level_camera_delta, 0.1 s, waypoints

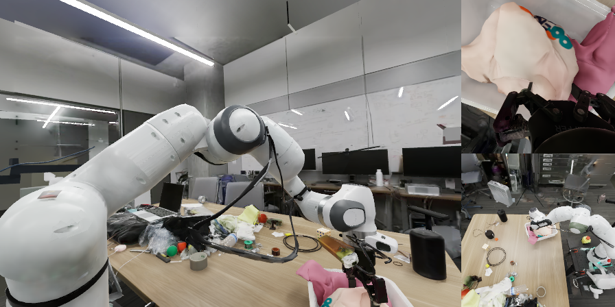R 376 445 560, -2 100 -3, -2 3 100, 84. Camera 519, 0 -3 100, 100 5 0

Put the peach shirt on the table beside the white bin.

R505511503503497498500
